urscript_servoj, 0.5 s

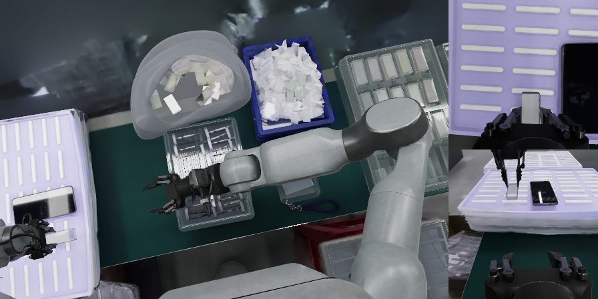R joints 8 57 -86 106 58 -6 -4, 296 180 122, -2 83 -56, 100 2 0, 59. L joints 106 58 1 -117 134 9 -4, 249 436 133, 1 -1 -100, 100 0 1, 31. Camera 171 -5 1231, 19 -4 -98, -21 -98 0
servoj([0.1312, 1.0014, -1.4934, 1.8419, 1.0057, -0.1090, -0.0684]) # right
rq_move(86) # right
servoj([1.8516, 1.0159, 0.0196, -2.0387, 2.3341, 0.1610, -0.0774]) # left
rq_move(167) # left

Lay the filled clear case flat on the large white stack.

servoj([0.1336, 0.9989, -1.4951, 1.8422, 1.0038, -0.1119, -0.0660]) # right
rq_move(84) # right
servoj([1.9140, 0.9876, -0.0043, -2.0030, 2.3406, 0.1424, -0.0613]) # left
rq_move(201) # left
